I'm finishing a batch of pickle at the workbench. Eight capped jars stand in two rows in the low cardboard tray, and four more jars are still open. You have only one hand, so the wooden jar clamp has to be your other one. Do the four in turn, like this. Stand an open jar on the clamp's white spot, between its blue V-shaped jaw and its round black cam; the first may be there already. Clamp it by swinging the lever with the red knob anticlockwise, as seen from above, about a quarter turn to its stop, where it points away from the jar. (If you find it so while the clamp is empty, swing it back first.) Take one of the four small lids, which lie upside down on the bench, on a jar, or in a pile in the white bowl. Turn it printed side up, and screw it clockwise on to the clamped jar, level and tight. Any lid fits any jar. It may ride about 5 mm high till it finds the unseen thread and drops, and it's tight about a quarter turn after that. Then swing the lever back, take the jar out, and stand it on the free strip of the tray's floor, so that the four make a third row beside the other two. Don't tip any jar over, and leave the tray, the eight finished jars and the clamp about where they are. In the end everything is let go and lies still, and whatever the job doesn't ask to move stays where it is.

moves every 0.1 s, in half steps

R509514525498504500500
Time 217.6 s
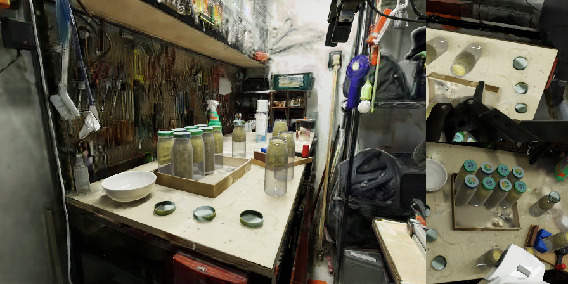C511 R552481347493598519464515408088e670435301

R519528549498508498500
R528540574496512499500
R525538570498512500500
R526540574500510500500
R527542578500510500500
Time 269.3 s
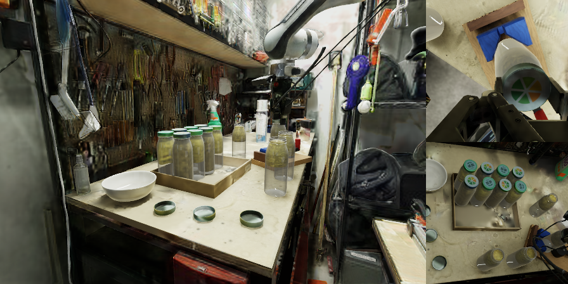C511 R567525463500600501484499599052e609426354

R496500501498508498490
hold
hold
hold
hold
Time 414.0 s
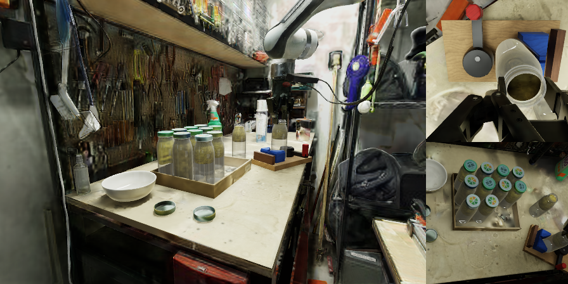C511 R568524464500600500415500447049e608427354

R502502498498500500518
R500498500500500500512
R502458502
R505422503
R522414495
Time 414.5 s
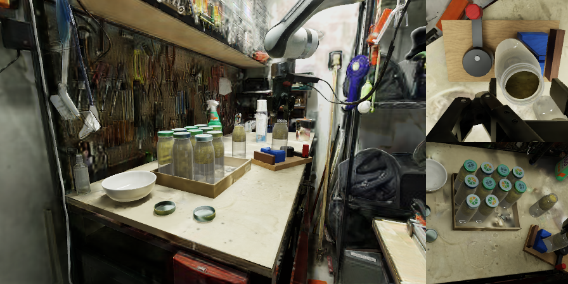C511 R568522464499600501415500447063e609426354

R540418485
R564442476
R581466469497500495500
R594484460497498495500
R602494452495498495500
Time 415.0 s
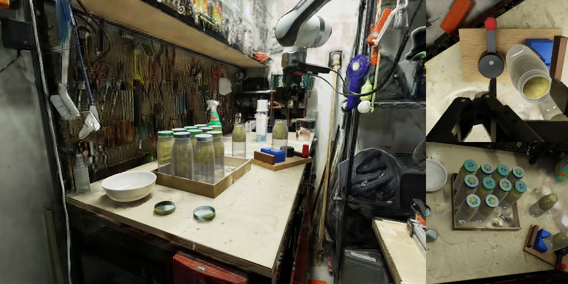C511 R578515462498600501415499448063e614423349

R585494456
R570502463499498496490
R559510467499498496490
R546538474501498496492
R539562482
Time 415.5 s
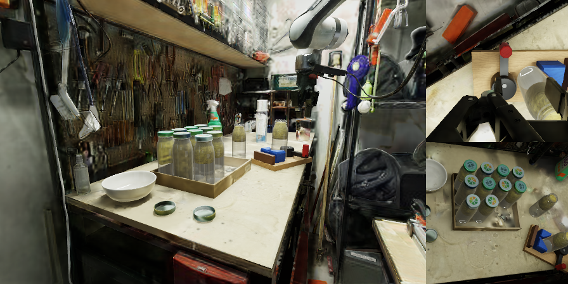C511 R589520457498600499415498448053e620422346

R530562488
R521570492
R514574499
R511580504
R508566507
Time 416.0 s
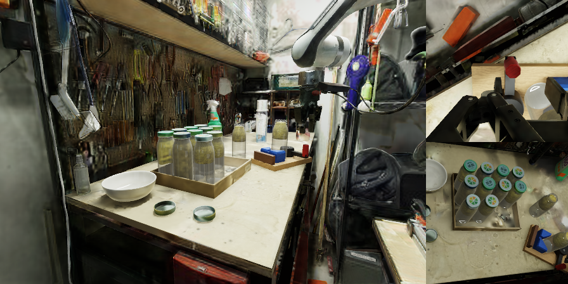C511 R592534454500600499415500447053e618422347

R506560507
R504550509
R502542510
R502536510
R502528508
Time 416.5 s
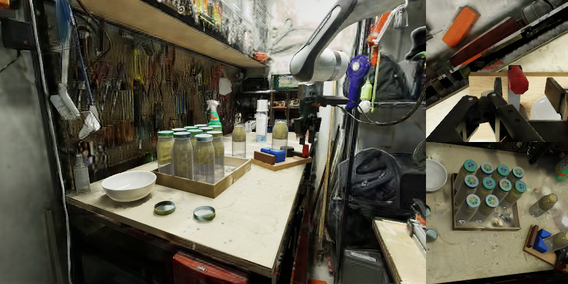C511 R592544454501600499415500447053e615424351

R502522508
R500518508
R500516508
R500516508
R500516508
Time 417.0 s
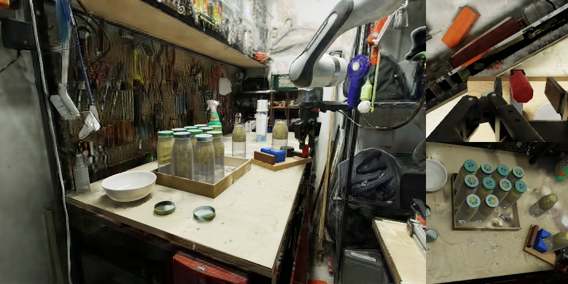C511 R592549454501600499415500447053e613425353

R500510508
R500504508
R498500509
R498496509
R497496507
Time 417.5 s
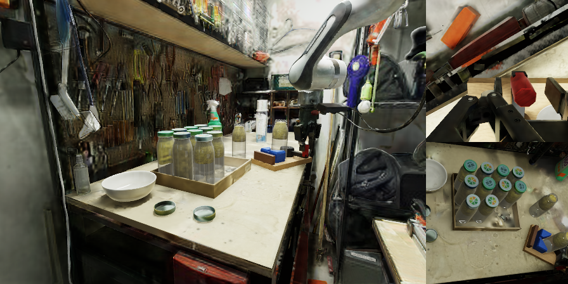C511 R592550455500600499415500447053e613425353

R497496507
R497496507
R497496505
R497498505
hold
hold
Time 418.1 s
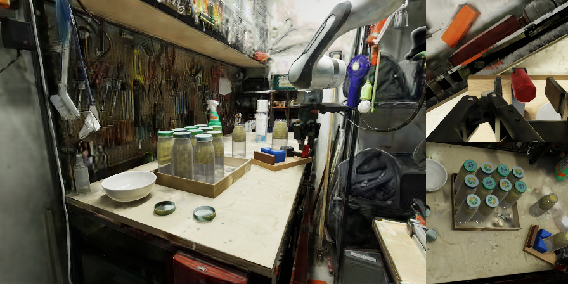C511 R592550456500600500415500447053e613425354

hold
hold
hold
hold
hold
hold
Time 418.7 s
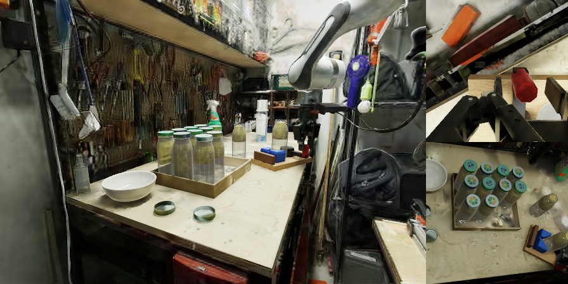C511 R592550456500600500415500447053e612426354

R502498498500500500460
R502500498500500500460
R502500498500500500460
R502502498500500500460
R506502501500490500468
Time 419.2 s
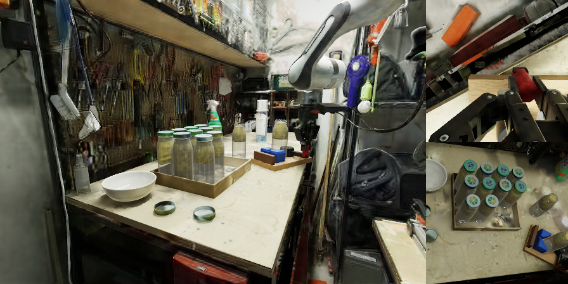C511 R592550456500600500415500447023e612426354

R511502504500482500476
R516502507500474500476
R518502508498470500476
R521502512498462500490
R524502517498454500490
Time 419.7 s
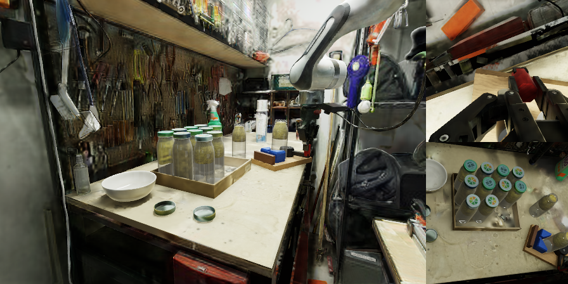C511 R595550458500600501426501433023e612426355

R525502521498450500490
R525502523498448500490
R522502526498446500490
R522502528498446498490
R518502529498444498490
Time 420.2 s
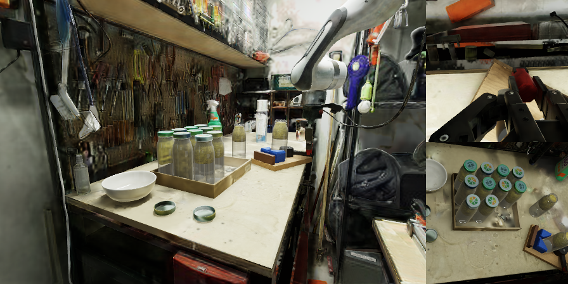C511 R599550463500600501453501412023e612428358

R517502531498444498490
R515502532498444498490
R513502532496444499490
R509502533496444499490
R507502535496442499490
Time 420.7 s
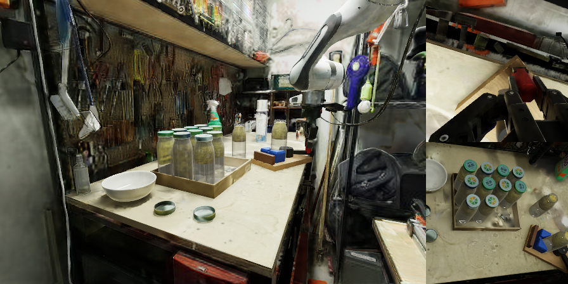C511 R601550470500600501486501401023e611430363

R505502536498442498490
R503504534498442498490
R501504535498442498490
R497504535498442498490
R495504534498442498490
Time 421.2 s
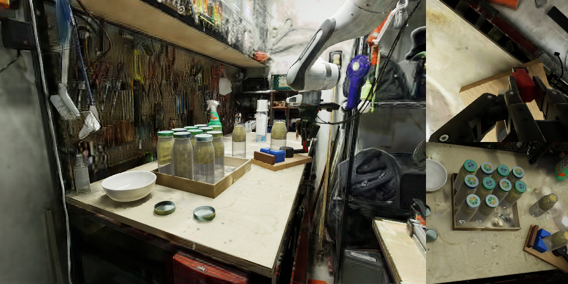C511 R601550476500600501521501402023e610433368

R493504534498442498490
R489504533498442498490
R487504533496442499490
R484504532497440496490
R482504530497440496490
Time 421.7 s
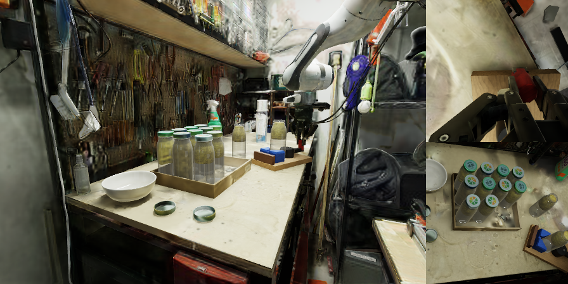C511 R598550483499600501553502415023e610437372

R479504529497442496490
R477504527497442496490
R483506518497458496490
R492506510497474496490
R494506509501484496530
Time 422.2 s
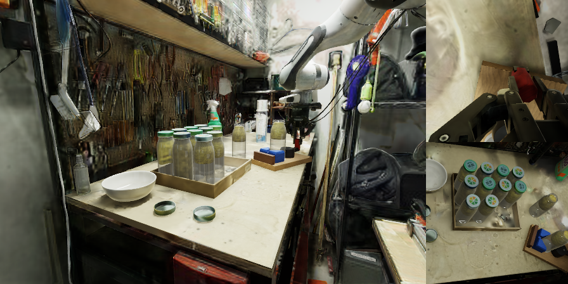C511 R596550485498600499572501430023e610439375

R494506509501488496530
R501506504501502496530
R511506496501520496523
R517474494501522494514
R516440497503518495505
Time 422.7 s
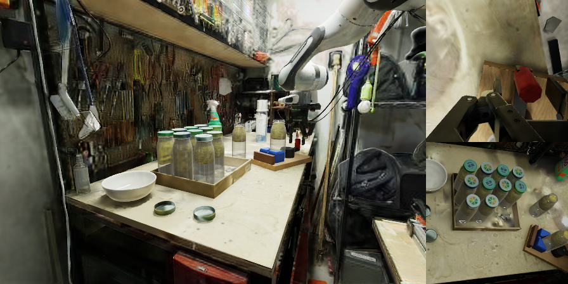C511 R595550486498600499570501429054e610440376

R513440495503512495500
R512450489501510496500
R513468485499508494500
R513484485499508494500
R514492487499506494500
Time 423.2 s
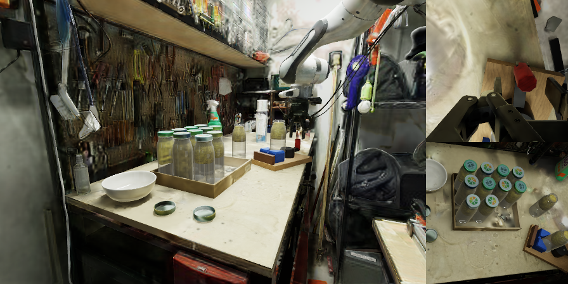C511 R595544486498600500569502427054e610438374

R514492489499506494500
R510492488499506494500
R506492491
R500494492
R498498492
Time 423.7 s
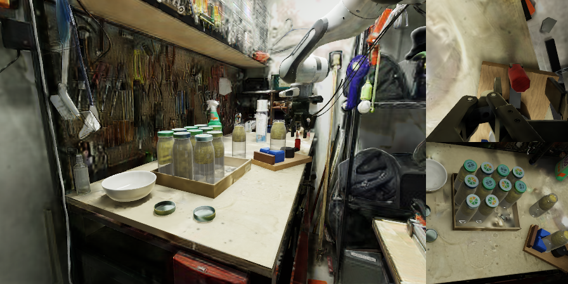C511 R596543486501600500567499425054e610438374

R501500494
R501502496
R502502498
hold
hold
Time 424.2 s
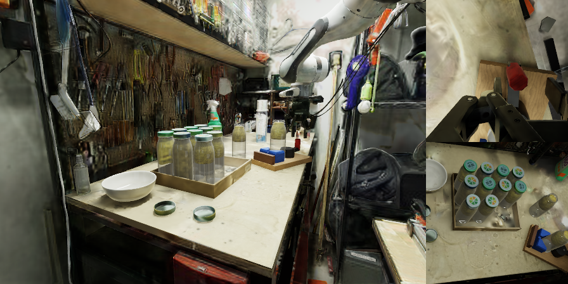C511 R597543485501600499566499425054e610437372

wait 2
R497488486
R496478472501500504500
R492476442497500507500
R489478420495502507500
R486482403494502509500
R487488417495502507500
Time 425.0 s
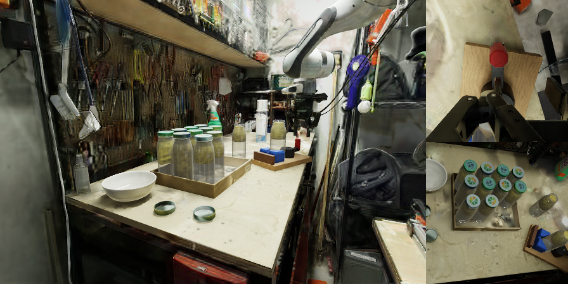C511 R596540474498600496566498425054e612432366

R484490415496504509524
R484492413496504509524
R483492408496506511522
R482492426500504508513
R480490424500506510500
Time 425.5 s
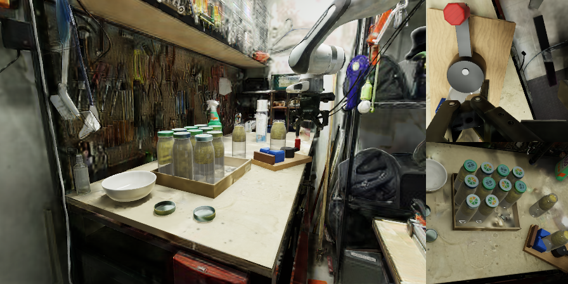C511 R594539458496600491566496425078e616426355

R478490423501506512500
R476490415501506512500
R478490435501506512500
R472488432501506512500
R463488432501506514500
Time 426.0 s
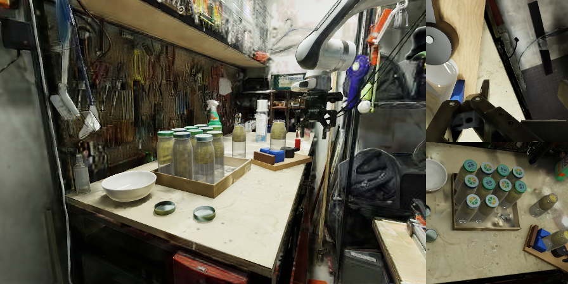C511 R592538443492599488565496424078e621422345

R457488423501508514500
R461488441503506514500
R455486442503508514500
R447484442501508514500
R438484437499508515500
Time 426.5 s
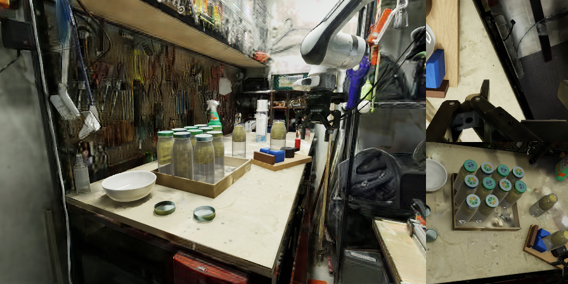C511 R586537429487598485564496423078e624419336

R445484454501508512500
R438484456501508512500
R430482458501508514500
R419482454499508515500
R434484469501508512500
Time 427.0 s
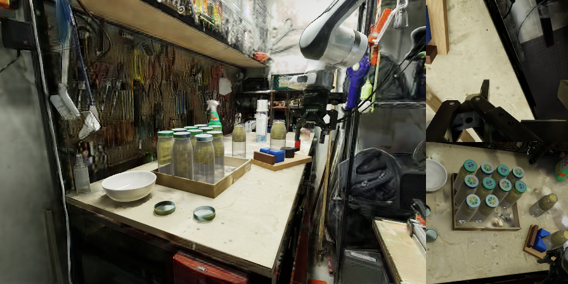C511 R576536417483597481563496422078e627418330

R430484470501508512500
R424484471501508512500
R413484465501508514500
R425484475501508512500
R425484473501508512500
